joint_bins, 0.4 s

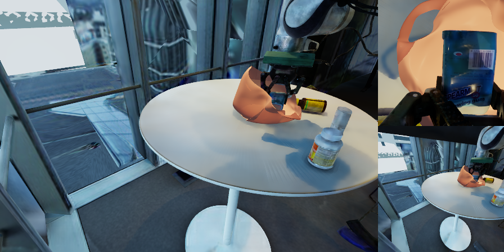R joints -2 30 -3 -106 1 136 58, 643 -47 67, 2 0 -100, 89 46 2, 57. Camera 275 557 328, 74 -45 -50, -53 -85 -3

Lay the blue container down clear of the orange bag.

128 128 128 128 128 128 128 48
